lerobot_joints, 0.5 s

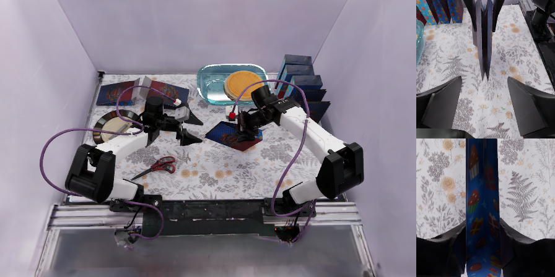R joints 28 82 67 -50 -37 -55, 241 -91 165, 2 67 -74, 100 1 4, 37. L joints -20 76 37 15 68 24, 239 57 185, 1 -99 -15, -100 -1 -3, 73. Camera -220 27 942, 49 0 -87, 2 -100 1
{"right_j1.pos": 27.5, "right_j2.pos": 82.1, "right_j3.pos": 66.9, "right_j4.pos": -50.1, "right_j5.pos": -36.7, "right_j6.pos": -55.5, "right_grip.pos": 41, "left_j1.pos": -19.8, "left_j2.pos": 75.7, "left_j3.pos": 37.0, "left_j4.pos": 15.4, "left_j5.pos": 68.4, "left_j6.pos": 23.6, "left_grip.pos": 80}

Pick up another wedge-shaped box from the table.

{"right_j1.pos": 27.5, "right_j2.pos": 82.1, "right_j3.pos": 66.7, "right_j4.pos": -49.9, "right_j5.pos": -36.8, "right_j6.pos": -55.5, "right_grip.pos": 0, "left_j1.pos": -26.2, "left_j2.pos": 78.4, "left_j3.pos": 37.2, "left_j4.pos": 23.8, "left_j5.pos": 60.3, "left_j6.pos": 18.1, "left_grip.pos": 79}
